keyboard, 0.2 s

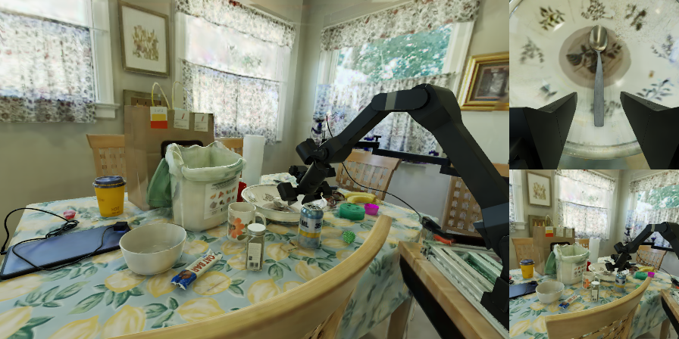R 167 277 765, -22 82 53, 93 1 37, 53. Camera 356, 1 21 98, 100 -7 0

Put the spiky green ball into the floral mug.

> r11 s3 z8
